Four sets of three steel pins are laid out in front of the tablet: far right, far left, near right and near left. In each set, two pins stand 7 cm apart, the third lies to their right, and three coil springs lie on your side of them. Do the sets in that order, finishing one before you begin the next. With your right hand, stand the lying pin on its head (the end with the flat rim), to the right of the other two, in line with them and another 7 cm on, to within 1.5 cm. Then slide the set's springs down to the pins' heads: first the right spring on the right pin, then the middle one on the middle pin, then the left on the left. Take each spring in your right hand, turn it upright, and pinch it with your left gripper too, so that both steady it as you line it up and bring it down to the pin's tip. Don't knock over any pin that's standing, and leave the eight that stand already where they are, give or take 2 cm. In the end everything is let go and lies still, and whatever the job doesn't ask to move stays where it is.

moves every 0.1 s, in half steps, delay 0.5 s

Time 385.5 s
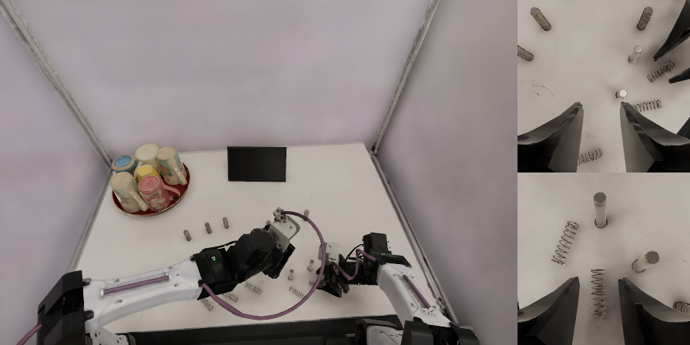C548 R532702327417551522527502596038 L507675335560556557569500427036

R500514500
R498528499498498499500
R496540498
R496546503
R499542506
R501536512
R502524513505500498500
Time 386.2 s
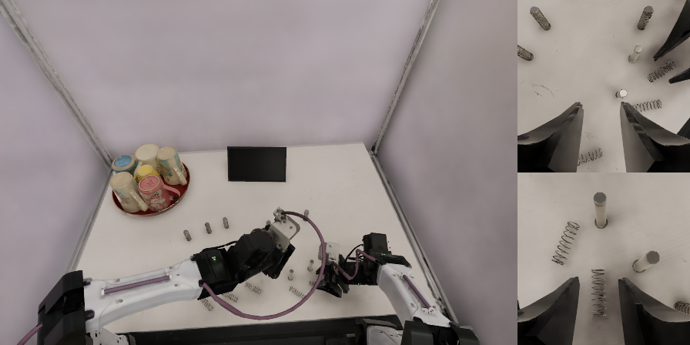C548 R532703326417551522527502596038 L507675335560556557569501427036

R502516513
R502508510505498498492
R501506507503498499492
R501504503501500498489
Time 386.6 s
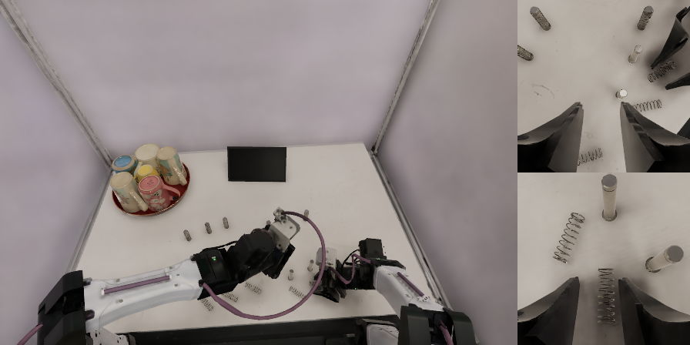C548 R531709325416551520526505596038 L507675335560556557569501427036

R500504500501500498494
R503504499499500497491
R503504499499500497495
R503504499498500499476
